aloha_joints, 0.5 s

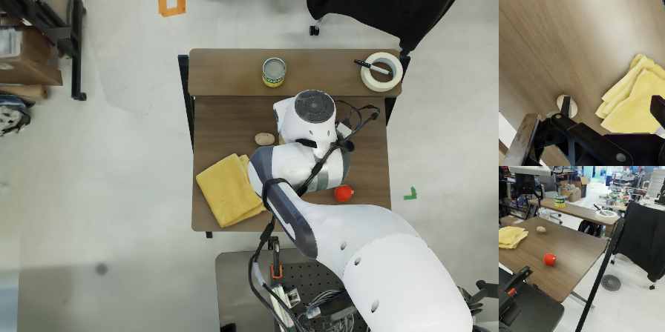R joints 8 28 2 -113 1 136 -52, 584 114 183, -9 2 -100, -87 48 8, 90. Camera 419 225 1095, 16 -1 -99, -2 -100 0
[0.143, 0.484, 0.040, -1.970, 0.012, 2.381, -0.902, 1.00]

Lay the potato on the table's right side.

[0.150, 0.738, 0.077, -1.732, -0.074, 2.441, -1.103, 1.00]
